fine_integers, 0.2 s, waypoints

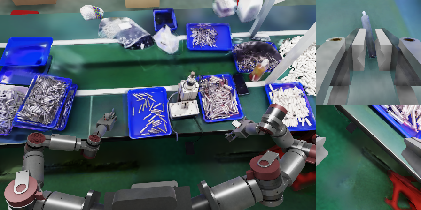R 319 -462 203, 31 2 -95, 62 -76 18, 82. L 531 227 33, 68 -12 -72, -20 -98 -3, 11. Camera -16 -35 1322, 42 -3 -91, -8 -100 -1
31884,-46192,20347,28357,10467,4581,8181,53133,22693,3321,28569,-3129,11561,1064

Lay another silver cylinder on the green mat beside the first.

31887,-46194,20347,28352,10460,4570,8181,49002,26000,2660,28532,-3416,10982,0
